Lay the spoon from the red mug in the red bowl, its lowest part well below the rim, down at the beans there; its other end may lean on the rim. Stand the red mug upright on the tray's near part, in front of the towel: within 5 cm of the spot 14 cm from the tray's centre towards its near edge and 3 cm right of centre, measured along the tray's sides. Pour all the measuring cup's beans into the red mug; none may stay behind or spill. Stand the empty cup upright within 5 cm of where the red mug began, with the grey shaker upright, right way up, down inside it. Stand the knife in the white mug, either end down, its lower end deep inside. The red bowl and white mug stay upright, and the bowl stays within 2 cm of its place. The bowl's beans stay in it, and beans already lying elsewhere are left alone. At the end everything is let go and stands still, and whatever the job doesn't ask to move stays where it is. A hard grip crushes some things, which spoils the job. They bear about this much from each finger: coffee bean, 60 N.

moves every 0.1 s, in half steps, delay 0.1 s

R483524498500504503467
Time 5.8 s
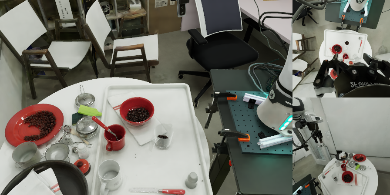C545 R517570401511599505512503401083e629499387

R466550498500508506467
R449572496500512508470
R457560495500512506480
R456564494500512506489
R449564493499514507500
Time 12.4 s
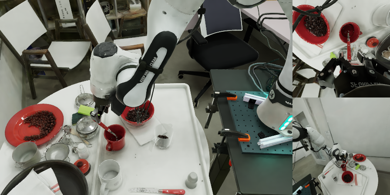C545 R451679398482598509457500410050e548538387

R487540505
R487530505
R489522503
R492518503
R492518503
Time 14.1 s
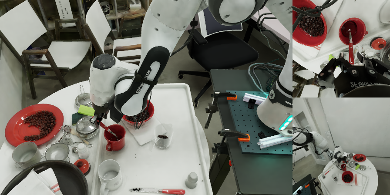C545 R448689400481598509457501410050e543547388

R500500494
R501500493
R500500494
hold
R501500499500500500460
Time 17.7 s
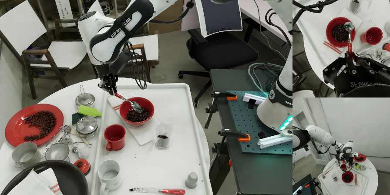C545 R462676431517598491457499410016e547546408

R516536524497500492490
R510536515498500493490
R509534511500500494490
R507530513
R506524514
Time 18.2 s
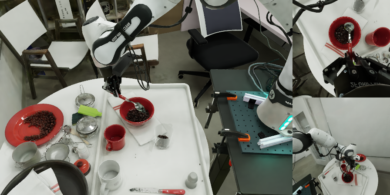C545 R465683434520597489457499410016e546551411

R505520515
R505516518
R505516518501500496490
R502516518
R502512516
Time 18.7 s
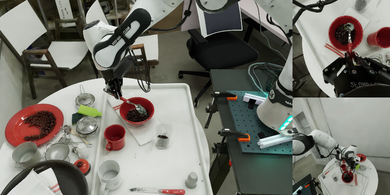C545 R465687435521597489457499410016e545553412

R503508514
R505502513
R505500513
R505498513
R505498510
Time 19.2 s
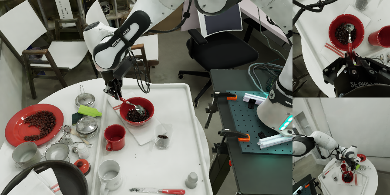C545 R465689435521597489457499410016e544555412

R504498507
hold
hold
hold
R501516499
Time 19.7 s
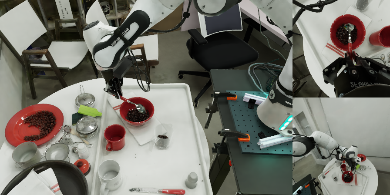C545 R466688437522597489457500410016e544556412

R501528499
R500538500
R497532500
R493528502
R492524503
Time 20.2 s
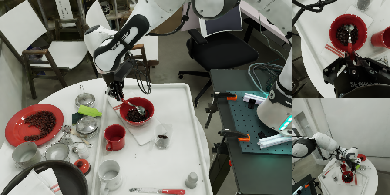C545 R467693436524596488457500410016e543558413

R492522503
R492522503
R492522503
R490524505
R489520503503500506490
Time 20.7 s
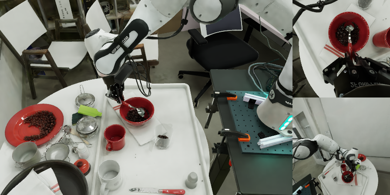C545 R467696436524596488457500410016e543561413

R489514503503500506490
R490508505503500506490
R492504503
R492502503
R492502503
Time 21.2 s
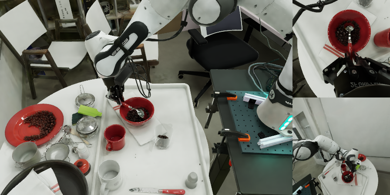C545 R467698436524596488457500410016e542563413

R496502502
R499502501
R501502499
R504502498
R504502498
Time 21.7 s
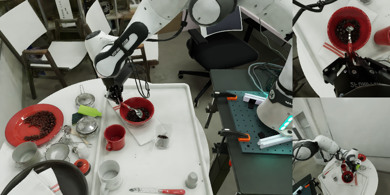C545 R465698437522597489457500410016e542563413

R504500498
hold
hold
hold
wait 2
R503498500500500500520
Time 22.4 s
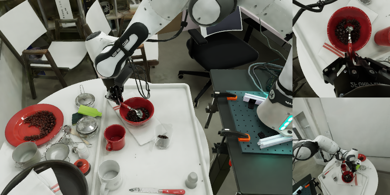C545 R466699436522597489457500410016e542563413

R501498501500500500520
R501496501500500500520
R500496500500500500512
R500494500
R500494500
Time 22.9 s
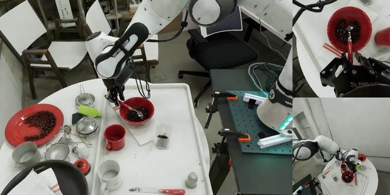C545 R466699436522597489457500410036e542563413

R500494500
R500496500
hold
hold
hold
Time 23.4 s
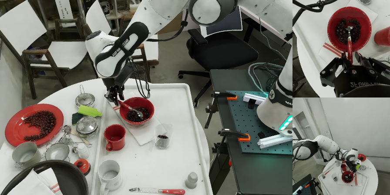C545 R466698437522597489457500410036e542562412

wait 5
R500456494500496500500
R498412487499492501500
R498402468496478504500
R500408445493464507500
R507440429492454509500
R508470422492450509500
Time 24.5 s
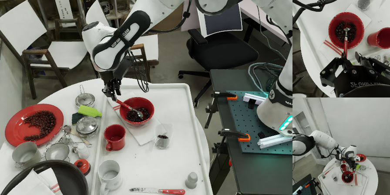C545 R463686433519598490467497406036e544554411

R505494425492450512500
R502504428492450512500
R497508431492448514500
R495504432492448514500
R493502432492448514500
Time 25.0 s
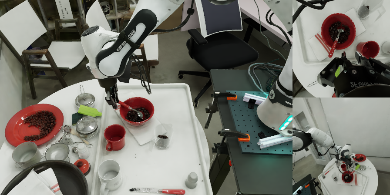C545 R463685418516598490498491400036e546547408

R491498434492450514500
R493496455495464511500
R492498459495468511500
R492498465495468511500
R491498463493468510500
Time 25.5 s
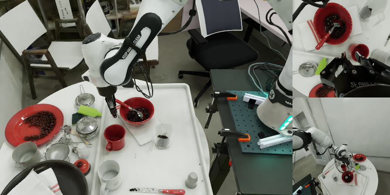C545 R463685407512599490525487404036e547545406

R492498473496478507500
R491498478496482507500
R491498483496484507500
R491498483496484507500
R491498483496484507500
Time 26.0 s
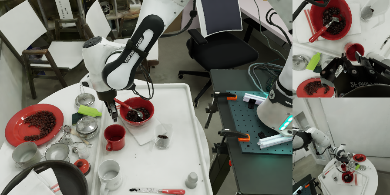C545 R462685401510599489539486409036e547544405

R491498483496484507500
R491498483496484507500
R491496486496486507500
R491496492497492506500
R491496497497496503500
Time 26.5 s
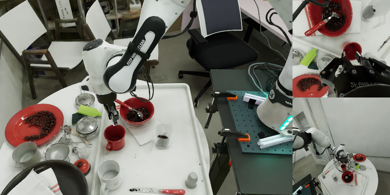C545 R462686398509599489547486413036e547544405

R492496503
R492496503
R492496503
R492496503
R492496503
R493498504
R493500502
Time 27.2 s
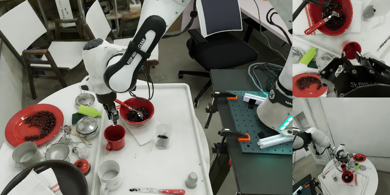C545 R462685397508599488548486414036e547544406

R494502500
R496502499
R496502499
R497504500
R497504500
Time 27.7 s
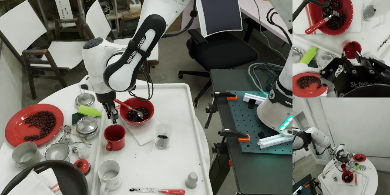C545 R461685398508599488549486414036e547544406

R499504499
R499504499
R499504499
R499504499
R499530501
R497552503
R496560504
R493564504
R492556506
R492548506
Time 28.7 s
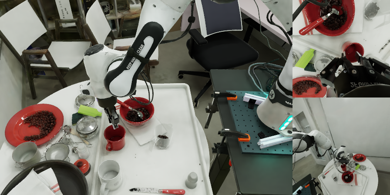C545 R462692397509599487548484414036e545549407

R492538506
R490530505
R496534499
R500540497
R501544496
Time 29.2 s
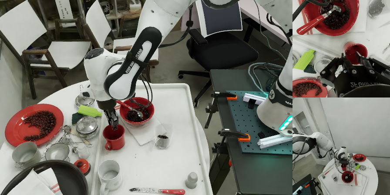C545 R460695398508599487548485414036e544552407

R504550493
R505550491
R507548490
R508548488
R510548487
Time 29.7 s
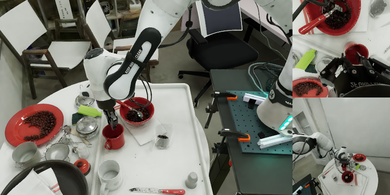C545 R460695399508599488548486414036e544553407

R510548487
R508546486
R509546484
R509546484
R509546484
R509546484
R509546484
R509546484
R509546484
R500500500
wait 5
